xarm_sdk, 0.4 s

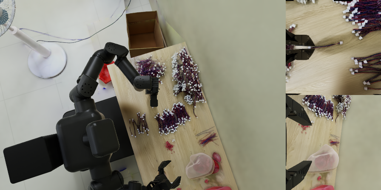R 374 -346 135, 78 21 -59, 25 -97 -1, 108. L 368 173 31, -1 1 -100, -95 31 1, 7. Camera 266 26 1421, 3 11 -99, 96 -30 0
right.set_servo_cartesian([373.7, -345.5, 134.9, -179.2, -53.6, 14.0])
right.set_gripper_position(850)
left.set_servo_cartesian([368.5, 172.9, 30.8, 179.4, 0.3, -107.8])
left.set_gripper_position(58)

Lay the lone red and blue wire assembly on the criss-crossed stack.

left.set_servo_cartesian([371.5, 172.2, 54.5, 180.1, 0.3, -107.9])
left.set_gripper_position(0)
